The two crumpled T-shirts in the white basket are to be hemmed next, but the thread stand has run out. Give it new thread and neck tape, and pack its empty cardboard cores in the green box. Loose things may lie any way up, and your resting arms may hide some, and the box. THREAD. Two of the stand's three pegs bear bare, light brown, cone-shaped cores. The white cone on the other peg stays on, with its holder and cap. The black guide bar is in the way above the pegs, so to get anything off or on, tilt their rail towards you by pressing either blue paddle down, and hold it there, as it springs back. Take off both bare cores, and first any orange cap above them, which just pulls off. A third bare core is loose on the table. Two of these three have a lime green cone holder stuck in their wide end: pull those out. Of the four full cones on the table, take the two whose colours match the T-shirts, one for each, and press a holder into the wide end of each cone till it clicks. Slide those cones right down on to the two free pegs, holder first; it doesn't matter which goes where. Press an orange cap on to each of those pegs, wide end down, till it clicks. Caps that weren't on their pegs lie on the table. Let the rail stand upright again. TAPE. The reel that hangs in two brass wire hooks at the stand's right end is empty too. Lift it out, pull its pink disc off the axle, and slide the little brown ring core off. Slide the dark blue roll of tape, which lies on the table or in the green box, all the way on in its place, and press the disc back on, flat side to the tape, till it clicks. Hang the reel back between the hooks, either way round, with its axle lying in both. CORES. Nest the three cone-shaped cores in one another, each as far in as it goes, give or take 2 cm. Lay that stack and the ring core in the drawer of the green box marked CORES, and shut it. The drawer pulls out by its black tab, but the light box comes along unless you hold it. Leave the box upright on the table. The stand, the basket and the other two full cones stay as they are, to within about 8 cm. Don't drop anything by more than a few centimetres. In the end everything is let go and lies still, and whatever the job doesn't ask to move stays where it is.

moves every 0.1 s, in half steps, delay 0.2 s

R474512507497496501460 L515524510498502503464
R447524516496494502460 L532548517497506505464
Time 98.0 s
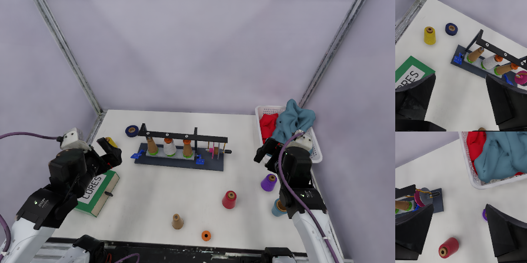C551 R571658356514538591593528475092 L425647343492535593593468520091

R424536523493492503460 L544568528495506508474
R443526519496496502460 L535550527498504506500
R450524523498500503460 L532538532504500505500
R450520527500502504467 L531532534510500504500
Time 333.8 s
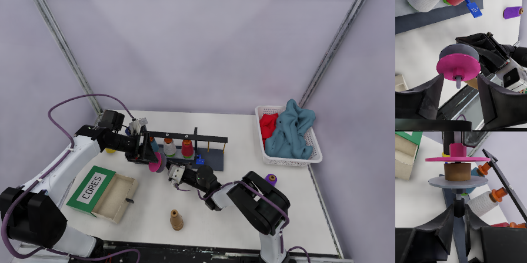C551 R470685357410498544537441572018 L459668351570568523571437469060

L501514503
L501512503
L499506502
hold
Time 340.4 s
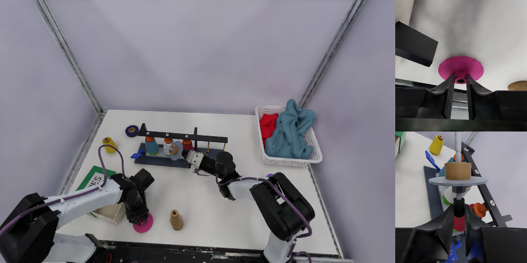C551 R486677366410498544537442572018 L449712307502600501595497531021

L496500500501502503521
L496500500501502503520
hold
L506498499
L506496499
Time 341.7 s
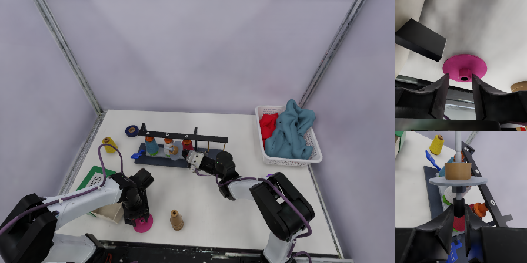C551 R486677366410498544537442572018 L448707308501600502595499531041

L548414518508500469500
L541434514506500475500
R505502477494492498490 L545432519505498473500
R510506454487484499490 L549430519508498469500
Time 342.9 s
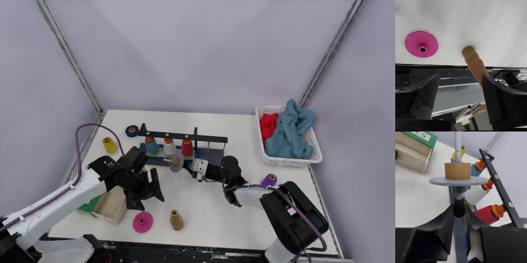C551 R488678350404502527523451584017 L465679315533593513589464528075

R532530423468478494490 L564408530513498461500
R528530433470482495490 L557416529513498464500
R526524441473482495490 L551426527512498465500
R524526447474484496490 L547434523510498469500
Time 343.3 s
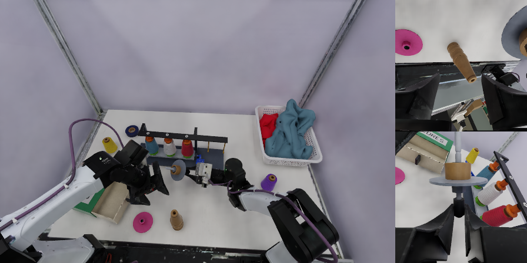C551 R490678341401505516513458590017 L471671318544588517584453528075

R525528449475486494490 L546434524512498470500
R524528454477488495490 L545432526514498471500
R521524459480490494490 L542438524513500472500
R521522463480492494490 L538444522510500476500
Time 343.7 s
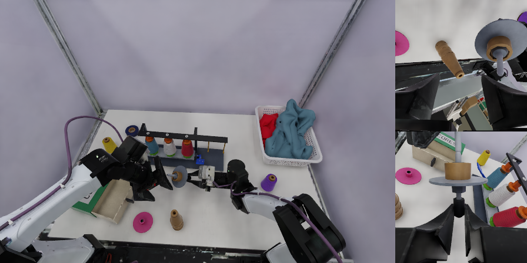C551 R491679336401506510507463592017 L474667319550585519580447528075

R521522466480494494490 L537446521511500479500
R522522469482496495490 L535450520511500479500
R522524469482496495490 L535452520511500479500
R521526471482496495490 L534454517509500478500
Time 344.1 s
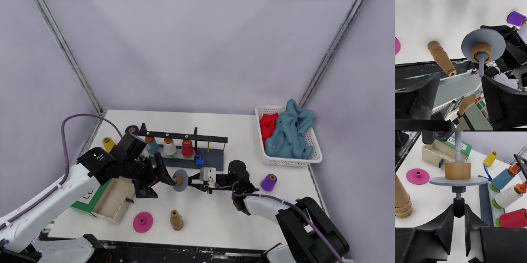C551 R491679333400507506503465594017 L476663321553582521577443527075

R519522477484496495490 L532456517510502480500
R517520480484498495490 L530460516509502482500
R518518483486500496490 L526462514508502484500
R516518486486500496490 L525466513507502485500
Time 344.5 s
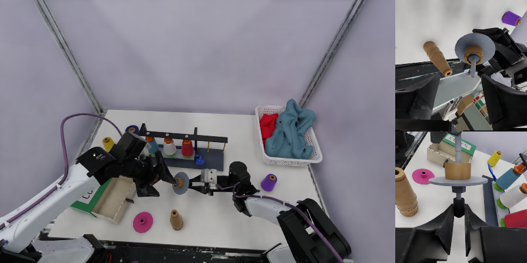C551 R492680331400507504501468595017 L477662321556580521576441527075

R516518486488500497490 L525468513507502485500
R517518487489500495490 L525468513509502486500
R515516488489500495490 L520474513507502488500
R510510492492500497490 L514482509505500492500
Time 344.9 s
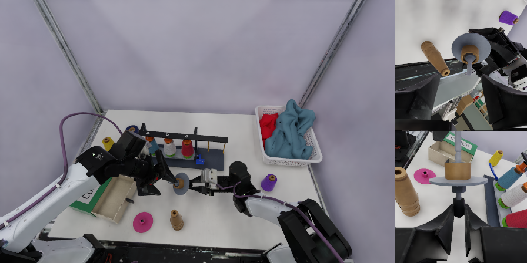C551 R493681330400508503501470595017 L478660322558579522574438526075

R503506495 L507490504
R502506497
hold
hold
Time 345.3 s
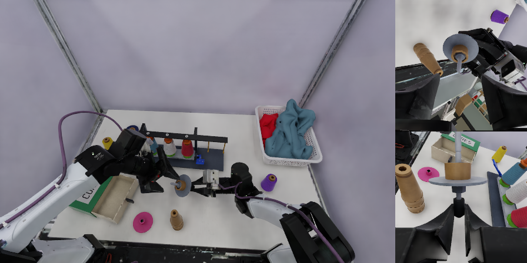C551 R494682329400509503501473596017 L480657323561576524572435525075

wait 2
L511520505499502497500
L521536508499504494500
L526548512500504493500
L522554507495504497500
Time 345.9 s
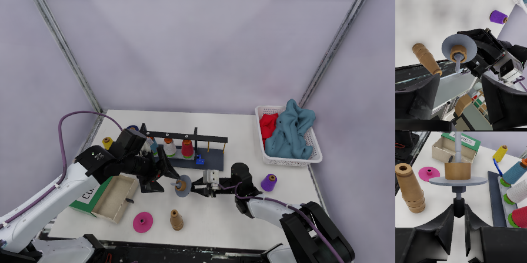C551 R494682329400509503501473596017 L481657324563574525570433523075

L520548506
L517536506
L517538503
L512540500
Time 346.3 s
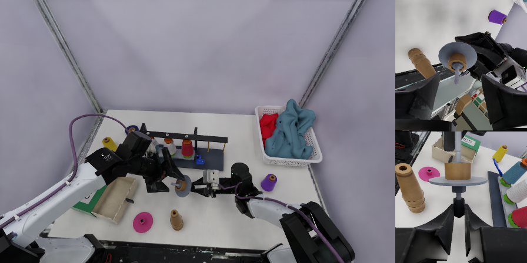C551 R494682329400509503501473596017 L485662326564573523569431522075

L509540501
L507540500
L506540502
L504540500
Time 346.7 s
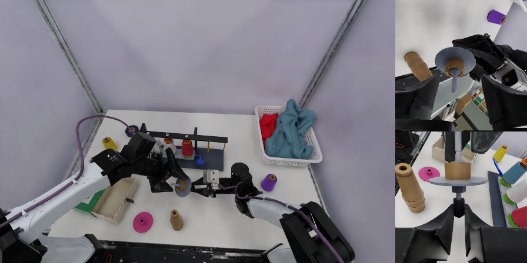C551 R494682329400509503501473596017 L487664326565572523569431522075

L501536498
L497530498
L495528497
L492528497497498505500
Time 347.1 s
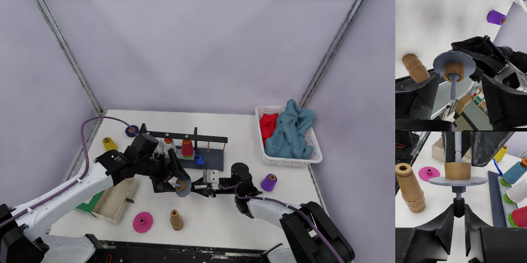C551 R494682329400509503501473596017 L489666327566572523568430522075

L492528497497498505500
L492524497497498505500
L496514500
L498506503
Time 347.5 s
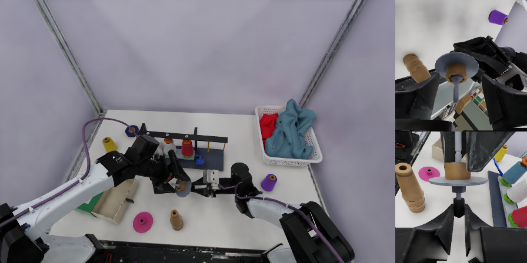C551 R494682329400509503501473596017 L488668326565573521569432523075

L498504503
L499504502
hold
hold
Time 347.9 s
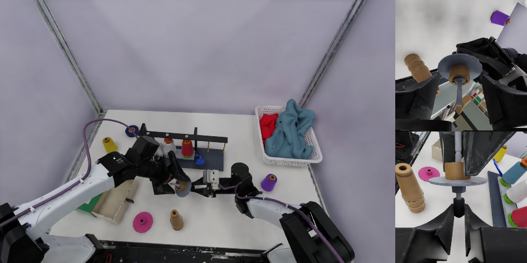C551 R494682329400509503501473596017 L488669326564573522569432523075

hold
hold
hold
L500500500500500500460
L498500499500500500460
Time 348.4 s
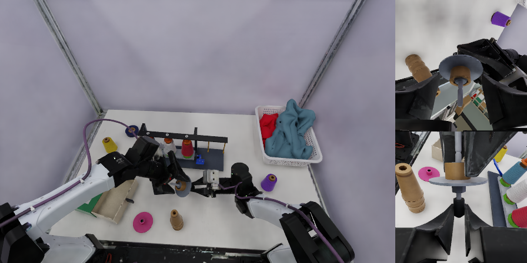C551 R494682329400509503501473596017 L488669326564573522570432523070

L500500500500500500460
L500500500500500500462
L500498500500500500464
L500498500500500500465
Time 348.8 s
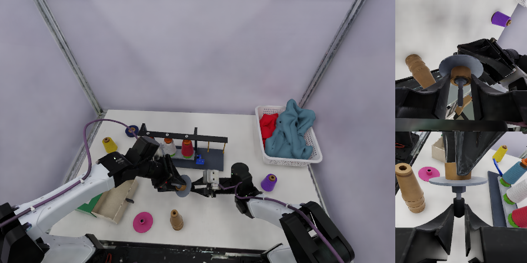C551 R494682329400509503501473596017 L488669326564574522570432524035

L500498500500500500465
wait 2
L491490499
L482482498
L468462491
L453442485
L437424477
L425414472500500500490
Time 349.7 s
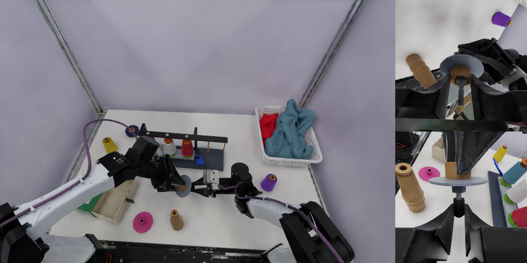C551 R494682329400509503500473596017 L487668326563574522570433525035

L417442481493490507490
L415472489483482515490
L412504497474472522490
L411520503472466525490
